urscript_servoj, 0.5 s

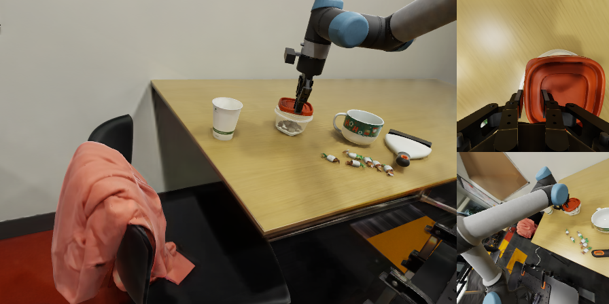R joints -210 -51 82 -122 -90 -72, 678 -234 108, 1 -1 -100, 67 -74 1, 24. Camera 192 535 419, 60 -62 -50, -64 -75 15
servoj([-3.6623, -0.8882, 1.4396, -2.1339, -1.5722, -1.2568])
rq_move(184)

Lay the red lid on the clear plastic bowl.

servoj([-3.6612, -0.8800, 1.4401, -2.1346, -1.5721, -1.2557])
rq_move(254)
